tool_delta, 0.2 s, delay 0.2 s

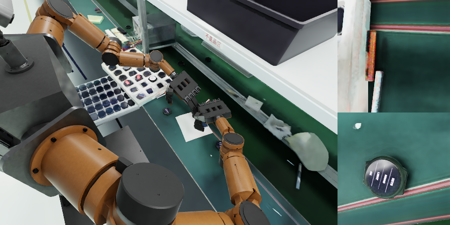R 199 791 508, 0 97 -26, -50 -22 -84, 80, tips -95 -68 154, -124 -149 152, -101 -171 151, -37 -90 43, -19 -109 35. L 66 794 667, -24 96 17, 96 26 -8, 135, tips -95 52 164, -169 195 128, -145 218 126, -37 91 42, -18 109 35. Camera 823, 0 80 60, 100 0 0

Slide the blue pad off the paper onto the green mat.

R500500500500500500499t500500500i500500500m500500500r500500500l500500499 L500503503500500500499t500500500i500500500m500500500r500500500l500500499
